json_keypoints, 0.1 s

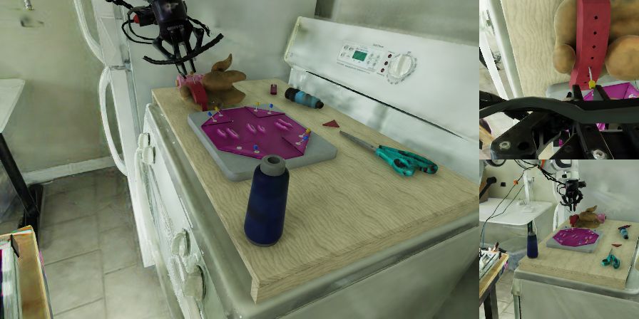R 545 285 165, 10 -40 -91, 95 -24 21, 20. Camera 217 -372 348, 52 67 -53, 81 -59 5
{"arm": {"points": [533.3, 332.8, 274.5, 526.2, 289.3, 161.2, 563.7, 279.8, 169.4]}}

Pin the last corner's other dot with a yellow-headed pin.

{"arm": {"points": [541.9, 333.4, 268.5, 536.2, 290.6, 154.8, 573.2, 281.3, 163.2]}}
